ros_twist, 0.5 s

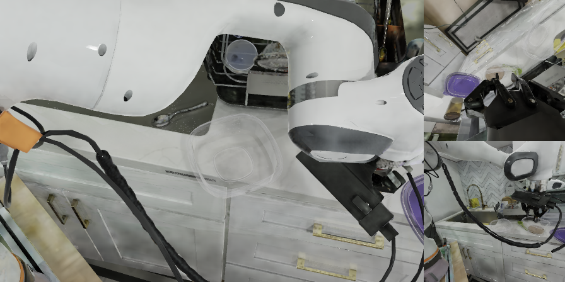R 552 -294 132, 22 18 -96, 2 98 19, 41. Camera 119 -428 820, 36 40 -84, 74 -67 0

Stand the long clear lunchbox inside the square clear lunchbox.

twist: {linear: {x: 0.051, y: -0.099, z: -0.003}, angular: {x: -0.02, y: -0.11, z: -0.03}}
gripper: {position: 0.040}
